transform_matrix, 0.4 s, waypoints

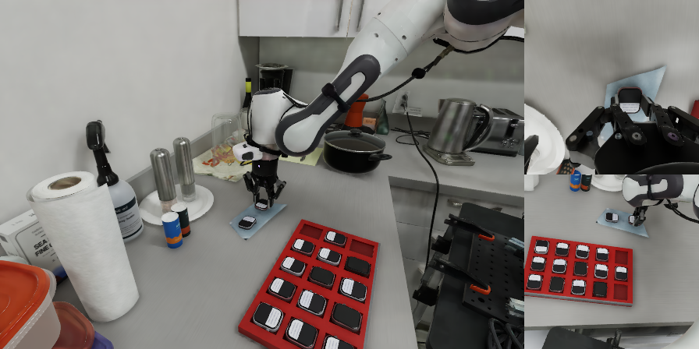R 665 138 26, 2 0 -100, -97 -23 -2, 40. Camera 248 645 483, 56 -67 -48, -76 -65 2
matrix: 0.229 -0.973 0.016 0.665 -0.973 -0.230 -0.002 0.138 0.005 -0.015 -1.000 0.026; gripper: 0.040

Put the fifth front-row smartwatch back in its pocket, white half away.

matrix: -0.025 -1.000 0.002 0.619 -1.000 0.025 0.002 0.136 -0.002 -0.002 -1.000 0.071; gripper: 0.000
